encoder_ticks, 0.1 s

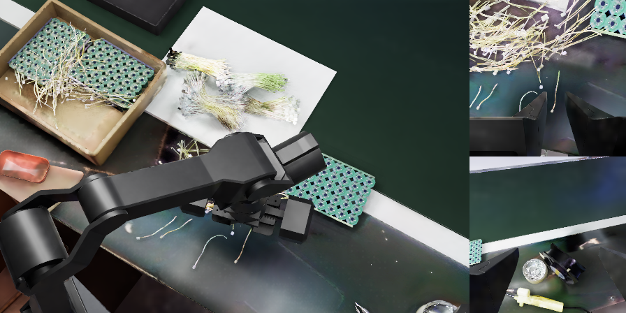R joints 0 69 73 -43 1 0, 354 -232 284, 78 -1 -63, -1 -100 1, 86. L joints -18 100 72 -58 -4 -46, 310 142 70, 8 5 -100, 47 -88 -1, 19. Camera 76 -55 975, 30 28 -91, 69 -73 0
2049,2836,2880,1561,2056,2048,86,1845,3182,2862,1383,2001,1528,19

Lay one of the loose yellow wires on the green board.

2049,2836,2880,1561,2056,2048,86,1862,3098,2731,1434,2006,1607,20
